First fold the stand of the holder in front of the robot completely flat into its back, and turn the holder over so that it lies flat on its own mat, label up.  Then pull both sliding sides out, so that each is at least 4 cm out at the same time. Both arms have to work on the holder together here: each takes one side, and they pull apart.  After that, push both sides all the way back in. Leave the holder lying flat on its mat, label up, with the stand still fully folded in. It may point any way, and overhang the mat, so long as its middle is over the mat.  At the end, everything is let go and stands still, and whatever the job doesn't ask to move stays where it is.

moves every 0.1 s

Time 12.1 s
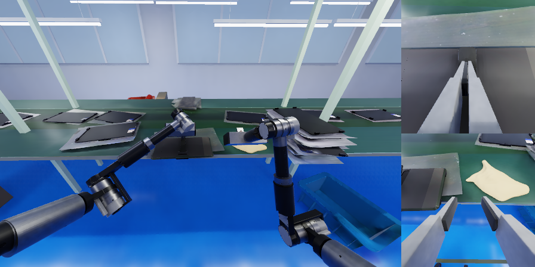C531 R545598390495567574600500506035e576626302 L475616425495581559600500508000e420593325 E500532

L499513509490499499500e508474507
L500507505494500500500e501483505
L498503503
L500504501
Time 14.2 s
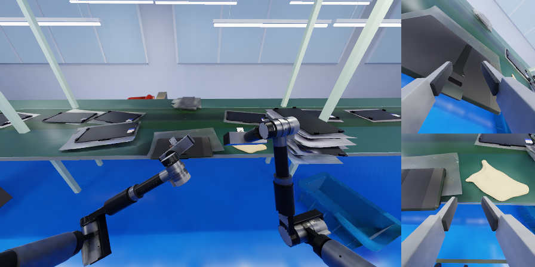C531 R545598390495567574600500506035e576626302 L477606393498543590574440531040e411627305 E500532

L505516463520486470500e512564429
L503526474518489468500
L503530484519492467500
L499530488518493469500e498535432
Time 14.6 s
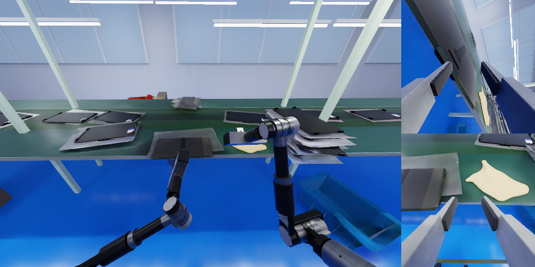C531 R545598390495567574600500506035e576626302 L479613383498514599528405514040e411647279 E500532

L500530489517494471500e508528433
L498526492511494479500
L499518495507496487500
L501507498503499493500e509504482
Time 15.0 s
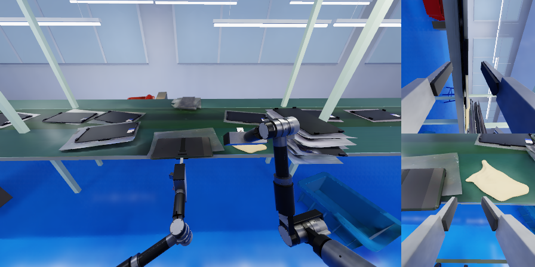C531 R545598390495567574600500506035e576626302 L479622381493499600500400499040e413655262 E500532

L501503499e509503485
L498502499
hold
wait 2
L499500509
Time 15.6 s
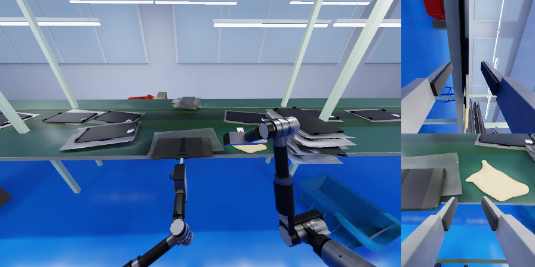C531 R545598390495567574600500506035e576626302 L478623381493500600499400499040e416655259 E500532

L498501518
L496500524e511498502
L496499527500500501500e513497502
L495501523
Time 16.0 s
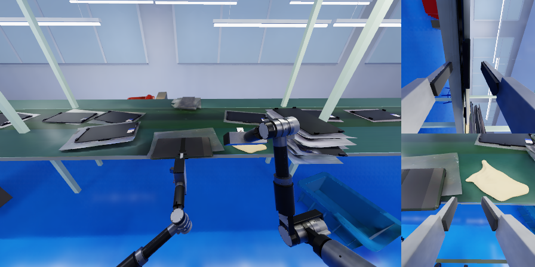C531 R545598390495567574600500506035e576626302 L477623391493500600500400500040e418654261 E500532

L497501518
L498500510500500500460
L500499503500500500460
L500500500500500500487
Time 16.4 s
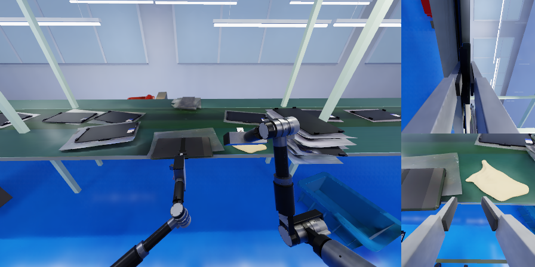C531 R545598390495567574600500506035e576626302 L476623395493499600500400499007e418653264 E500532

L500500500500500500494
L500500500500500500494
L500500500500500500494
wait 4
L500490500
L500480500
L500469501500500510494
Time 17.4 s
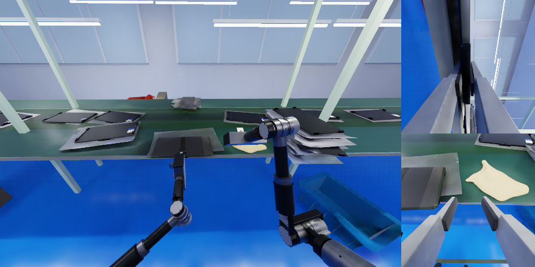C531 R545598390495567574600500506034e576626302 L475618395492501600507400502007e420652267 E500532

L499460503499500519494
L500450504499501527494
L501444505499501533494
L501445507499500534494e493477547
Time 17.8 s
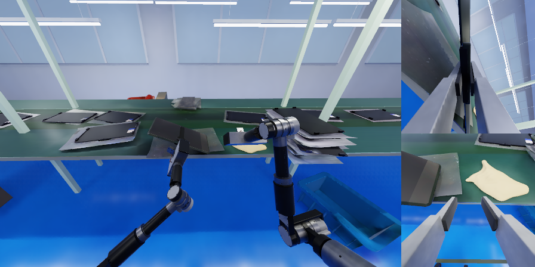C531 R545598390495567574600500506034e576626302 L475599397493501600547412505007e420647278 E500532

L500449509498500535494e491473550
L501453509499501536494
L500458509499501535494
L499466509499500535494
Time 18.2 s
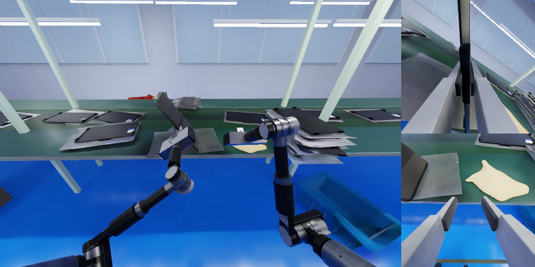C531 R545598390495567574600500506034e576626302 L475582401493502600586450507007e417635296 E500532

L500471508499500535494
L500481505498500535494
L500487503498500536494e493486514
L500496500498501536494e494494506
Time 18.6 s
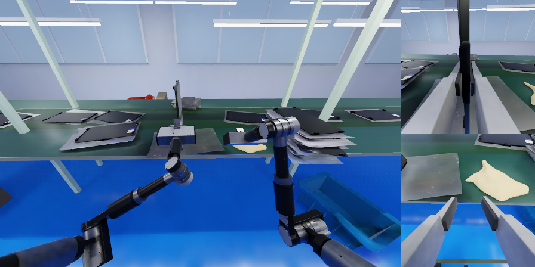C531 R545598390495567574600500506034e576626302 L476575403493501600600505507007e412627305 E500532

L500504497498501534494
L500513495498500535494
L501519494498500536494e492508494
L501527492498500536494e495517485
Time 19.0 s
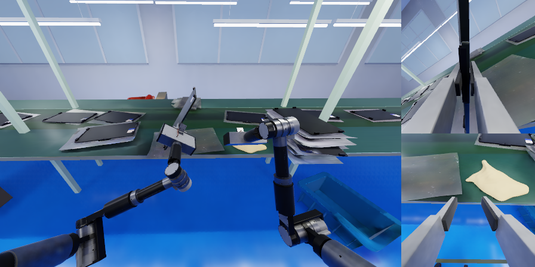C531 R545598390495567574600500506034e576626302 L476581401493500600582557506007e407626306 E500532

L500537490497500535494
L501543490498500536494
L501546491498500536494e488517483
L501550493497500535494e493523476
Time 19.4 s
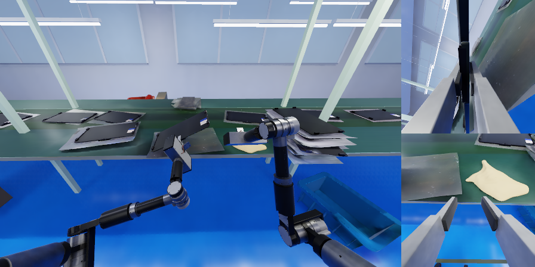C531 R545598390495567574600500506034e576626302 L476599397493500600539592503007e401631302 E500532

L500556493497500534494
L500551494497500528494
L500541496498500522494e498517479
L500529498499500512494e502518477
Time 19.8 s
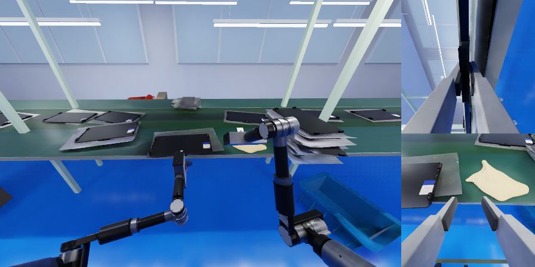C531 R545598390495567574600500506034e576626302 L476620395493501600501600499007e399638294 E500532

L499523499
L499513500
L499507500e507514480
L500505500e511517475
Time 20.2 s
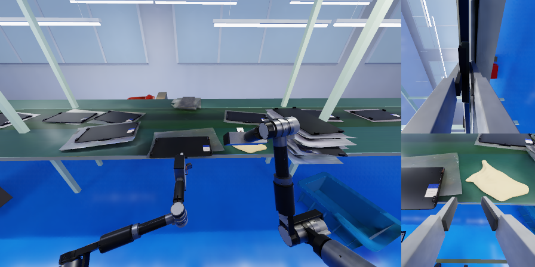C531 R545598390495567574600500506034e576626302 L476624395493500600500600500007e401642288 E500532

L498507500
L499504499
Le503504493
Le503504494
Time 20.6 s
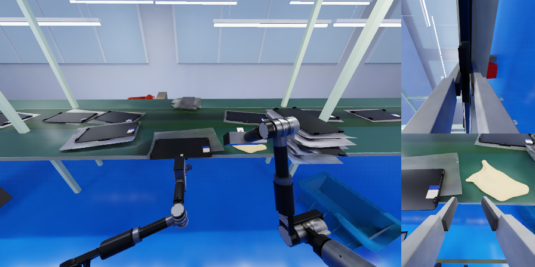C531 R545598390495567574600500506034e576626302 L476625395493500600500600500007e403645284 E500532

hold
hold
hold
L500500500500500500528
L500500500500500500528
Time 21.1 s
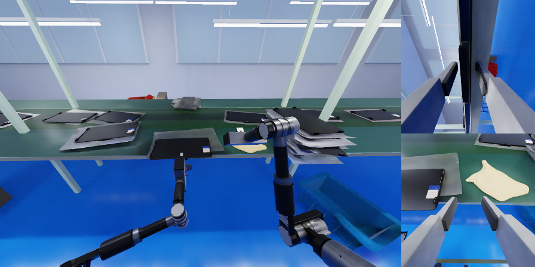C531 R545598390495567574600500506034e576626302 L476625395493500600500600500030e403645283 E500532

L500500500500500500509
hold
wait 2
L501500491
L502499481
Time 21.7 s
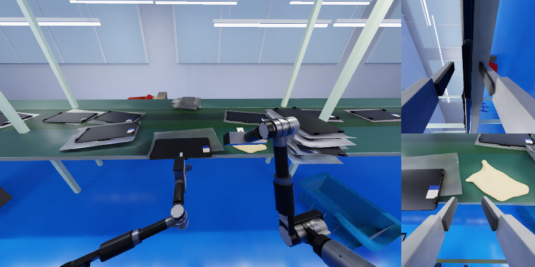C531 R545598390495567574600500506034e576626302 L476624393492500600501600500035e404646281 E500532

L502499471499501498500e510518465
L501498465499500496500e515522453
R494503505499500499500e505495506 L493493478492496483500
R487507510497500499500e502492508 L489485493485495473500
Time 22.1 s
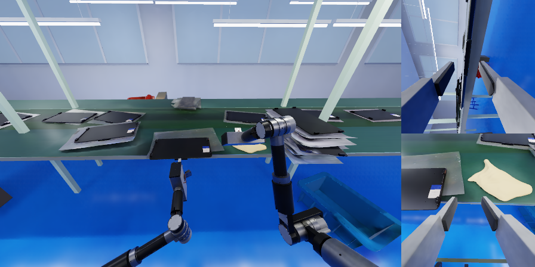C531 R541600391496569572600499506034e576625304 L474621381490513599523597489035e415652268 E500532

R484508512496500499500 L487476498484494469500e548498488
R482509513496500500500 L487474498484493466500e549492497
R481510514496500500500 L482478503484490466500
R480510513495499500500 L478483508485488468500
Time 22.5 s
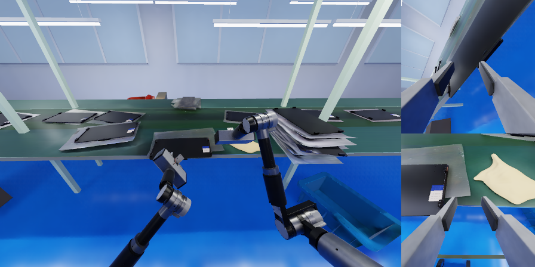C531 R535604397496573568600500506034e573621306 L468613382490539592564573476035e431648270 E500532

R480509513495499500500e494486509 L468488517485484470500e529475533
R481509514496500499500e495486510 L461495524484481472500e509470550
R482509514496500499500 L458494529485479474500
R481510513495500500500 L456496530484479474500
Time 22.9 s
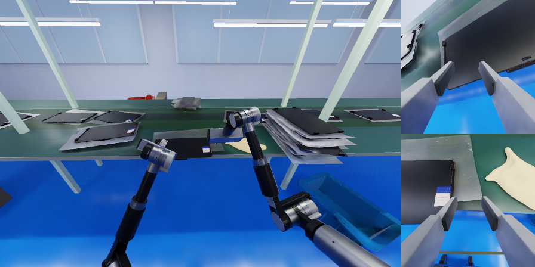C531 R527609402496578563600499507034e569615309 L451613392489565575594532486035e438635286 E500532

R481509513495500500500 L459497528486480476500e491465548
R481509513496499500500 L461496526487481478500e489465542
R484508512496499499500 L471497519490487484500
R487506510497500499500 L481496513494492489500
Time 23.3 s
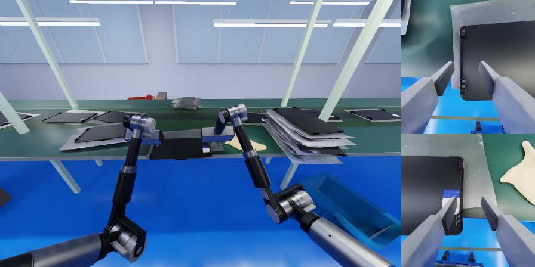C531 R519613408496581558600499508034e565609311 L436611401494580560600503506035e436623302 E500532

R492503505 L491498506497496495500e487493512
R498501500e503497503 L498498502e487500506
Re504498503
hold
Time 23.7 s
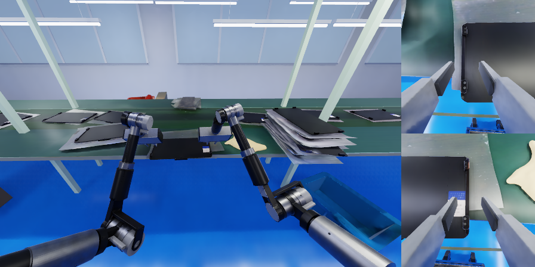C531 R517613408496582558600499508034e564608312 L435612402496581558600500508035e433622304 E500532

hold
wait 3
R498506492498501500500 L498507493498500499500
R497512485496501501500 L496515486497500499500
R496516486496500501500 L496519487497500499500e478514495
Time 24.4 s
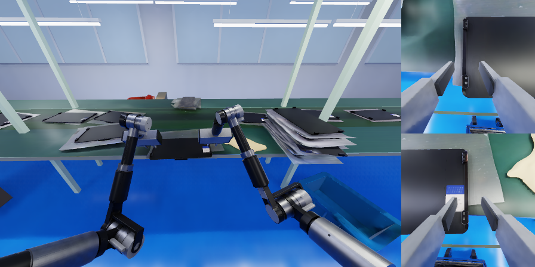C531 R517616405497583555600500507034e564609311 L435615399496583556600499508035e432623303 E500532

R497520488497501500500 L498522489497501500500e471515497
R499514493 L496515495
R500508498e506503501 L498509499
R500505500e507501503 L500506500e478503503
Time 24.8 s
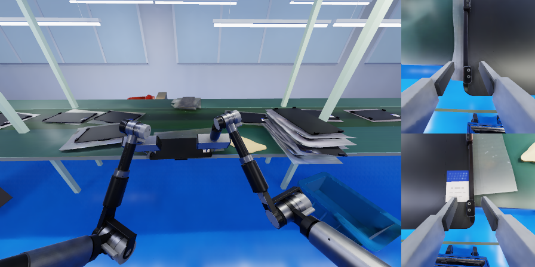C531 R516622402496585553600500506034e565612309 L435622397497584554600499507035e424627302 E500532

R501504501 L500505500e472502505
R500503500500500500465 L497502500500500501466
R500501500500500500466 L499500500500500500466
R500500500500500500489 L500500500500500500489
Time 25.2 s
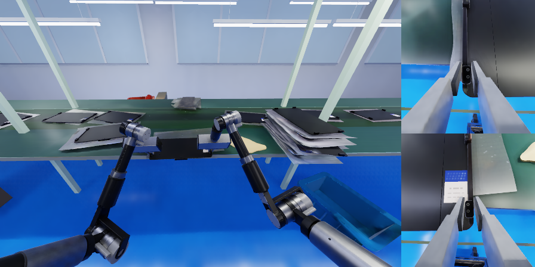C531 R516622402496585553600500506012e566613309 L434623397496584554600500507012e418628303 E500532

R500500500500500500488 L500500500500500500489
R500500500500500500488 L500500500500500500489
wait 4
R505500500 L495500500
R511500501 L490500499
R514501501 L487500499e478500503
R514501501 L485500499e474500504
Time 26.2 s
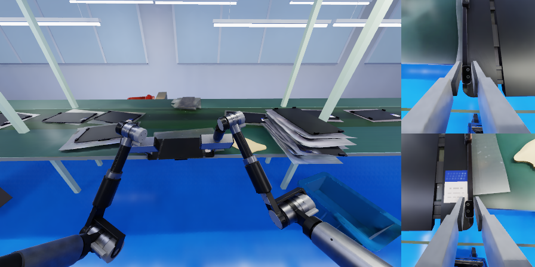C531 R520622402496584554600500507012e568614310 L431623396497584554600499507012e413628303 E500532

R514500501 L483499499
R515500501 L485500499
R515500501500499500490 L485500500
R515501501 L485500499e483500501
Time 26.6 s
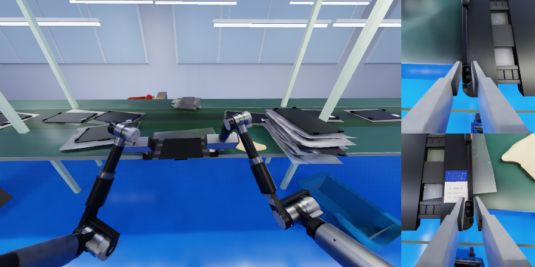C531 R526622403496584554600501507012e572616310 L424622396497584554600499507012e408628303 E500532

R513500501 L487500499e483500501
R511500501 L488500500
R506501501 L494500500
R502500501
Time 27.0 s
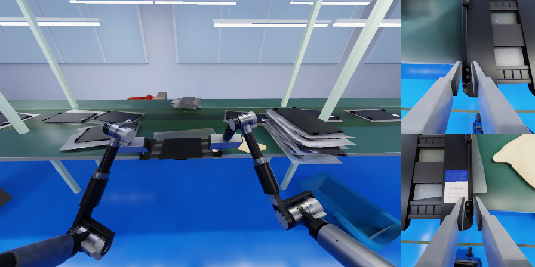C531 R529622403496584554600501507012e574617310 L421622396497584554600499507012e404629303 E500532

hold
hold
R495501499 L506500500
R488501499 L512500501
R484500499 L516500501
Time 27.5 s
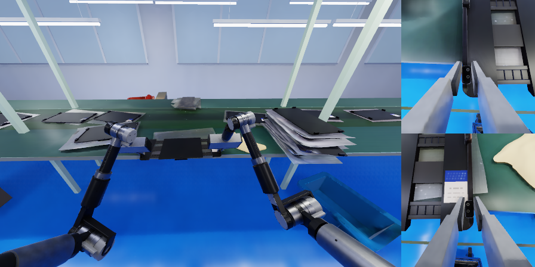C531 R528622403496584553600500507012e573616310 L422622396496584554600500508012e405628303 E500532

R483500498 L518500501
R483501498499501499490 L518500501
R482501499 L518500501e501495505
R483500499 L517500501e499495505
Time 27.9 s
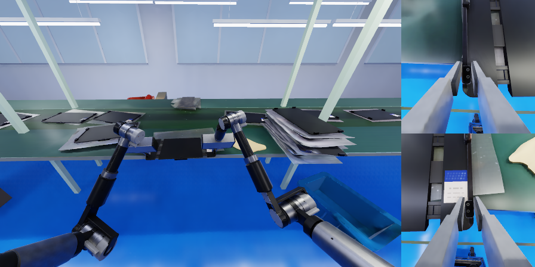C531 R520622403497585553600499507012e568613310 L430622396496584554600500508012e408627304 E500532

R485500498 L515500501
R489500499 L511500501
R493501499 L507500500
R495501499 L505500500e494496504
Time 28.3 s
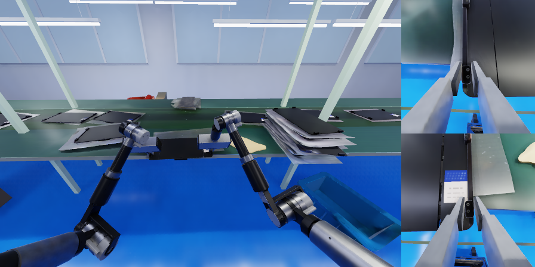C531 R516622403497585553600499507012e566612310 L434622396496584554600500508012e409627305 E500532

R496501499 L505500500e492496504
R498500500e504499503 L502500500
Re505499503
hold
